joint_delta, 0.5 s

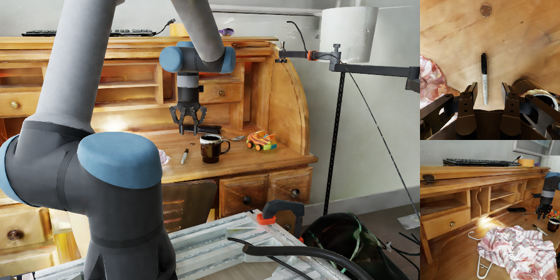R joints -215 -61 95 -121 -91 -11, 584 -248 98, -4 2 -100, -40 -92 0, 38. Camera -456 6 400, 91 -29 -30, -31 -95 0

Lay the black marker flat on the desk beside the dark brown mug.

R495486508507499497499
